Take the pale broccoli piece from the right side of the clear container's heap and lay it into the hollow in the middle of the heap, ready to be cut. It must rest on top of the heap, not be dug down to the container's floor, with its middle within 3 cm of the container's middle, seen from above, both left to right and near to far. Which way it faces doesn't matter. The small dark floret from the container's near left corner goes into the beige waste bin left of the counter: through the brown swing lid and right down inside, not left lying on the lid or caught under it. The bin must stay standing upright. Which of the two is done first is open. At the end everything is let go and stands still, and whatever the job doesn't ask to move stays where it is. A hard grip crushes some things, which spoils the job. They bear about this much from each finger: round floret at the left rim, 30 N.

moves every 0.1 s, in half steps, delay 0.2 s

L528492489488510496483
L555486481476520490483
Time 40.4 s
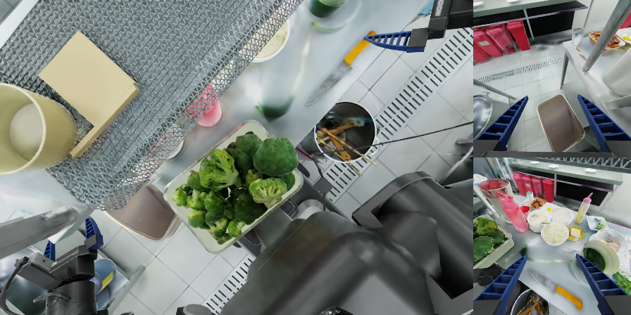C591 R565617316422559519523500597103e626588240 L387652200459560568585499552102e466644130

L565478479471526490490e418426380
L567486474469528491500e414402378
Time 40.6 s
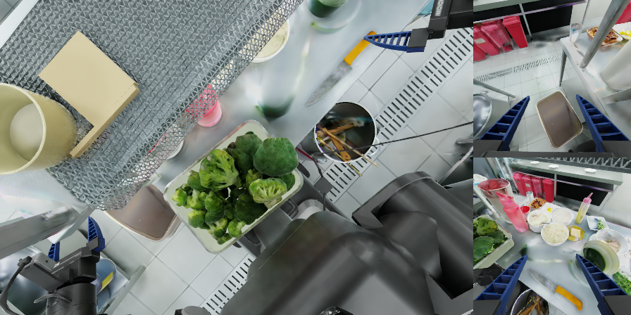C591 R565617316422559519523500597103e626588240 L391651199464565567588499548091e463641126

L570488473471528492500
L568486476472528493500
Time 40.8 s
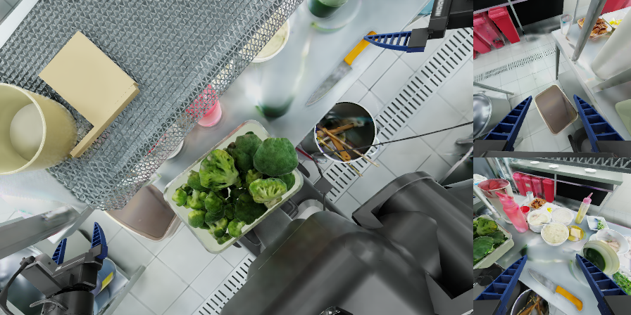C591 R565617316422559519523500597103e626588240 L398649197473573563592500540086e455634115

L541492485482518495500e453422456
L542492488482516495500e458430472
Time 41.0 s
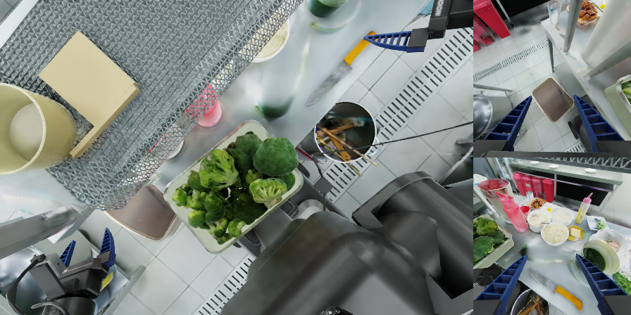C591 R565617316422559519523500597103e626588240 L405647195481579558595500531086e448625107

L561490486477522493500
L545488491484518496500
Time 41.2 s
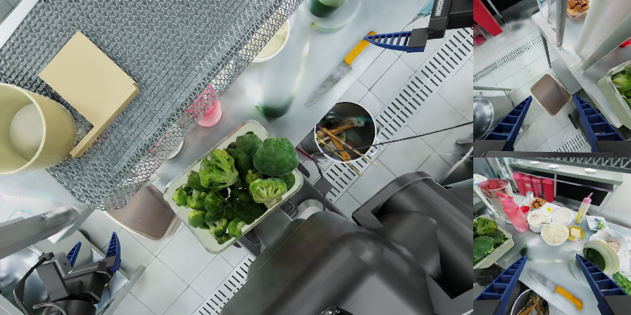C591 R565617316422559519523500597103e626588240 L410646193486583554597500525086e443617103

L544490493486518497500e468436493
L563488491482524495500e461424498
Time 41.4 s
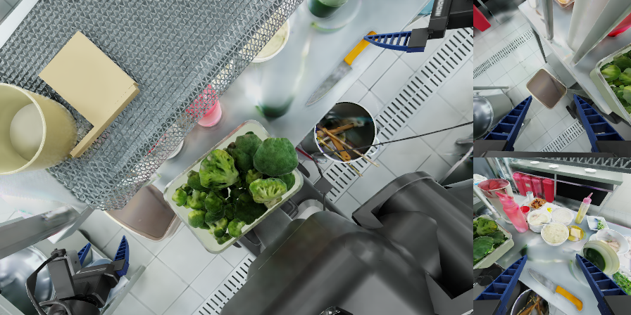C591 R565617316422559519523500597103e626588240 L415645192492587549598499518086e438610102

L546490494486520497500
L547490497486520497500
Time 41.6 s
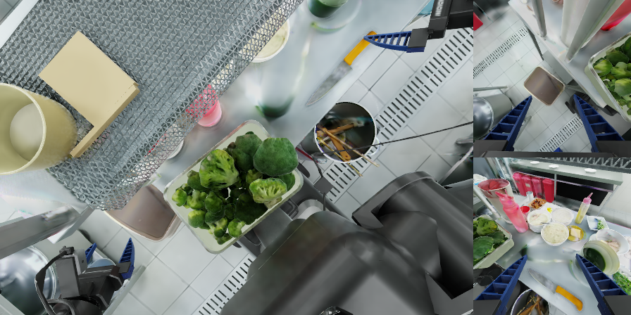C591 R565617316422559519523500597103e626588240 L421644191497590544599498511086e435605102

L563490496484526496500e463436519
L552488499487522498500e469432516
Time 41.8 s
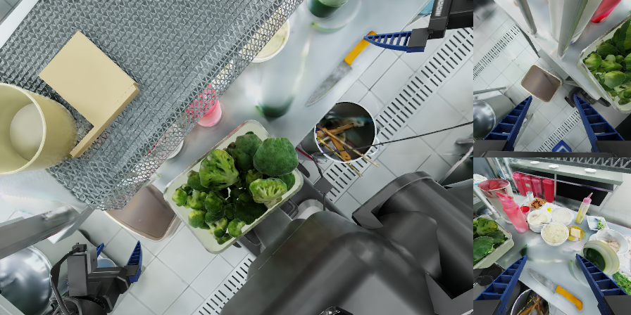C591 R565617316422559519523500597103e626588240 L426643191501592540600497504086e432599103

L551492501487520498500
L564490506488526496500
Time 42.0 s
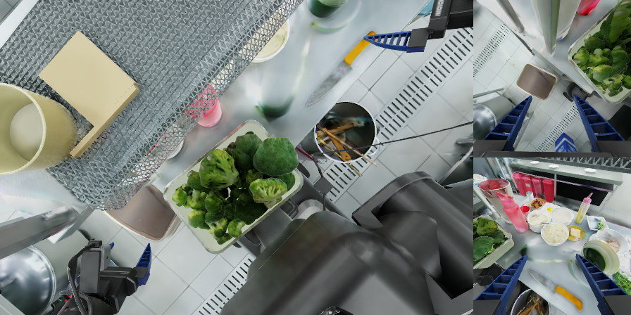C591 R565617316422559519523500597103e626588240 L432642191506594534600496495086e429593105

L558490505490524497500e472464537
L558492509492524498500e473466545
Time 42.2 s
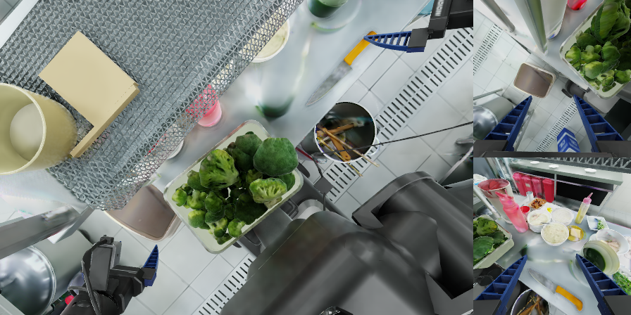C591 R565617316422559519523500597103e626588240 L438642191509595530599494488086e426589108

L563492509489526499500
L563492512492526498500
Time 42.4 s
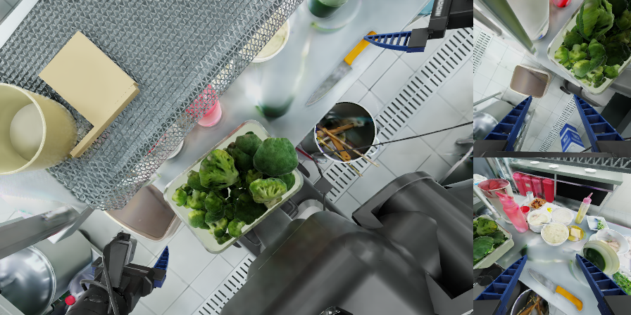C591 R565617316422559519523500597103e626588240 L444641191513596526598492480086e423587112

L562492518496526498500
L566494520496526498500e478480570
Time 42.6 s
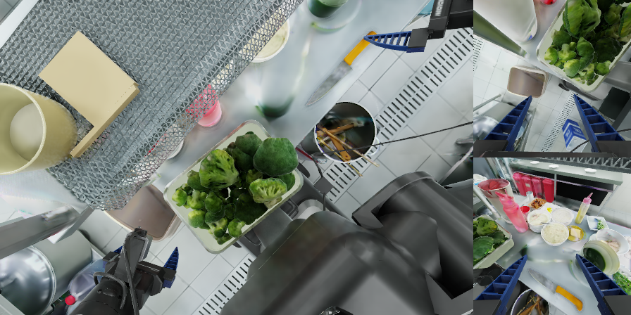C591 R565617316422559519523500597103e626588240 L450640192515597521596491472086e420585118

L566494520496526500500e482480576
L565496522498528499500
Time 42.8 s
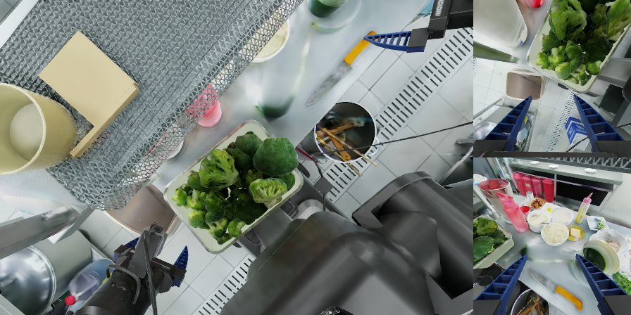C591 R565617316422559519523500597103e626588240 L456639194518597518593489464086e418584124

L568498526500530500500
L568498526500528500500e497494586
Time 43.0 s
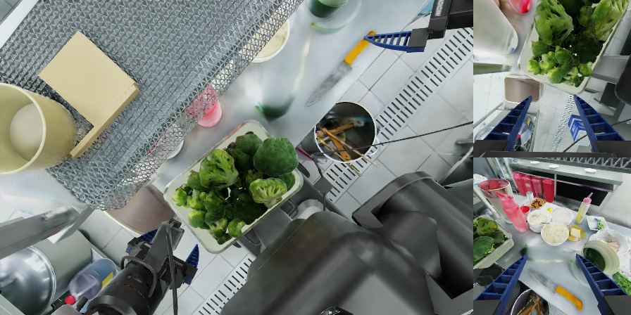C591 R565617316422559519523500597103e626588240 L463639196520597515589489456086e416583132

L566498529503526499500e502488584
L566500534503526499500
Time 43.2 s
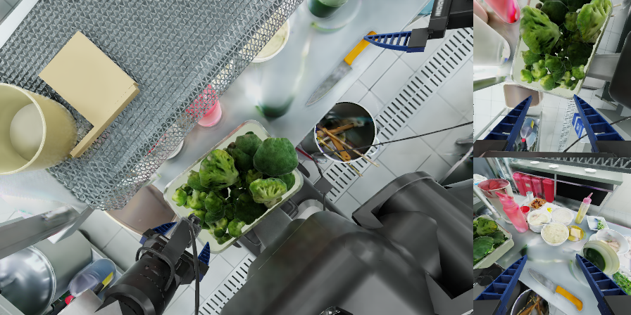C591 R565617316422559519523500597103e626588240 L470639199522597513584488447086e416584141

L565500535504526500500
L538500522503516499500e508478547
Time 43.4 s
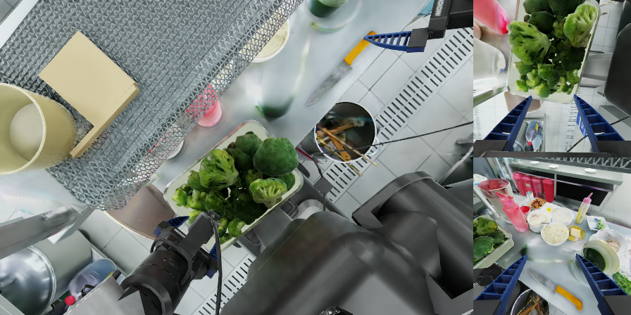C591 R565617316422559519523500597103e626588240 L477639202523597512579488439086e416583149

L538500522503516499500e508468542
L548502529504520500500
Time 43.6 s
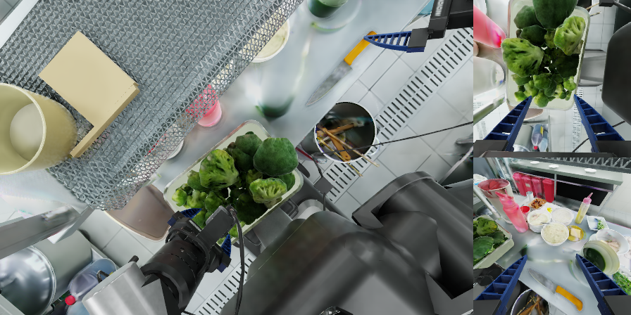C591 R565617316422559519523500597103e626588240 L483639205525596511573489433086e417583157

L565502535507526499500
L540500523504516500500
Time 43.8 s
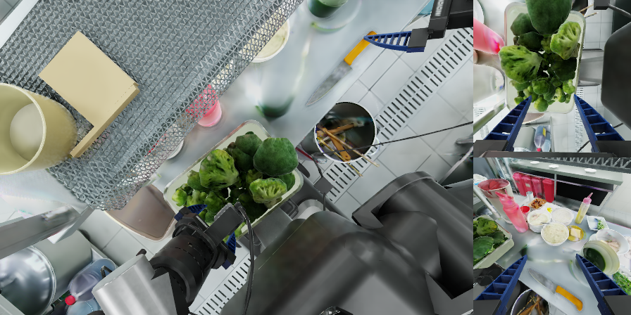C591 R565617316422559519523500597103e626588240 L487639207525596511570490429086e418580162

L540500523504516500500e518466543
L553502532504522500500e526458554
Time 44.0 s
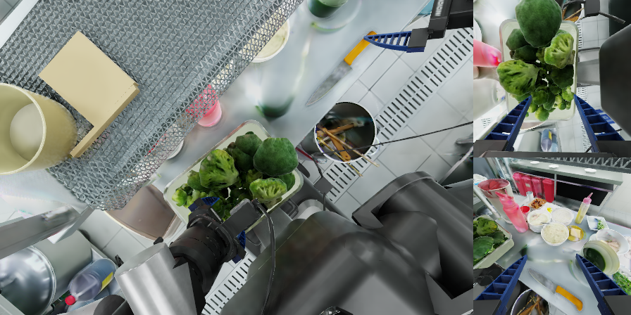C591 R565617316422559519523500597103e626588240 L492639210526596511564491423086e420580169

L558502532504524500500
L539502520503516499500
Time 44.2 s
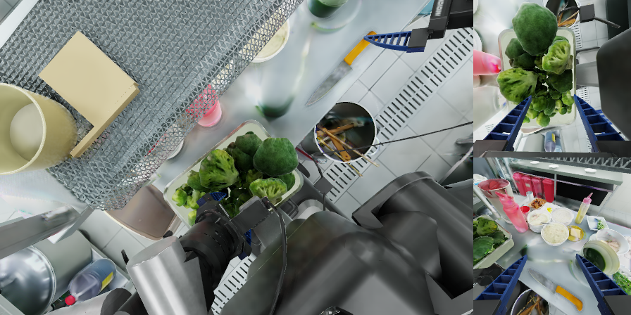C591 R565617316422559519523500597103e626588240 L497639213527596511559492420086e422578173

L531500518504512500500e521472529
L531500518504512500500e521464529
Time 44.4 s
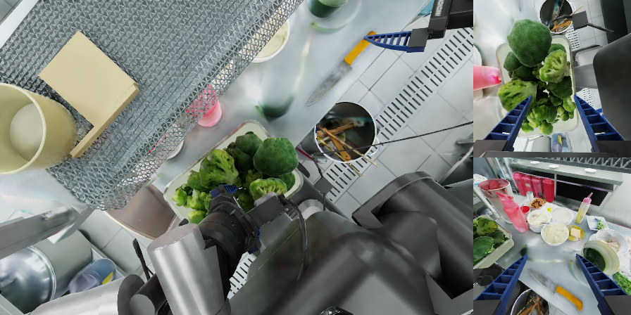C591 R565617316422559519523500597103e626588240 L503639216528595510552493415086e426575179

L528502516502514501500
L525502513502510501500
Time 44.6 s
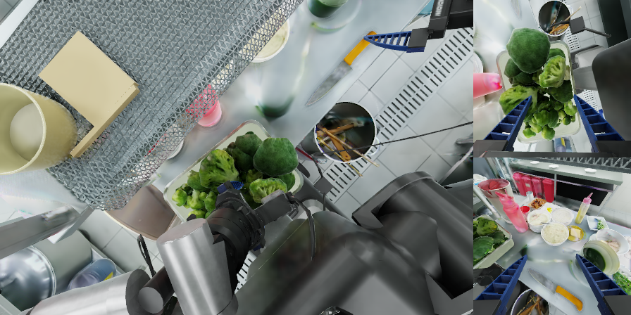C591 R565617316422559519523500597103e626588240 L506639218529595511548495412086e428573182

L521500511502508501500
L516500508501506498500e513478514
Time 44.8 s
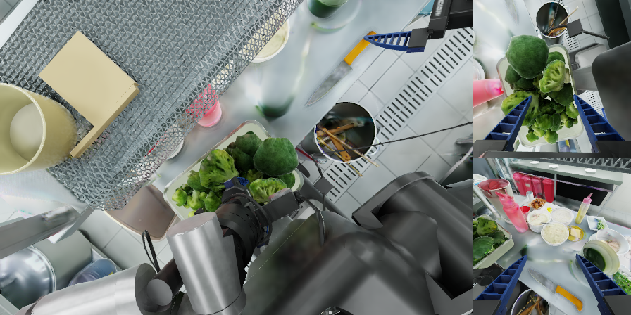C591 R565617316422559519523500597103e626588240 L508640219529595510545495411086e429572184

L512500508501504498500e510474507
L507500508502504501500
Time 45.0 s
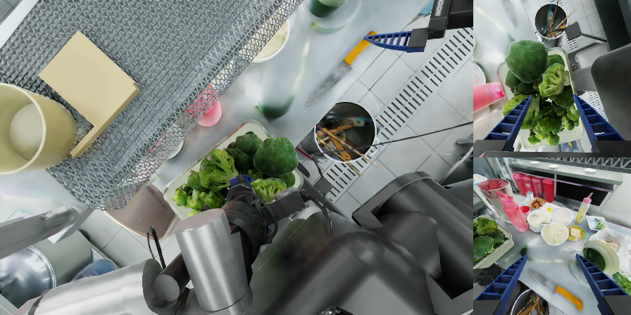C591 R565617316422559519523500597103e626588240 L510639220530595510543496410086e431571186

L510500507
L513502505500504500500
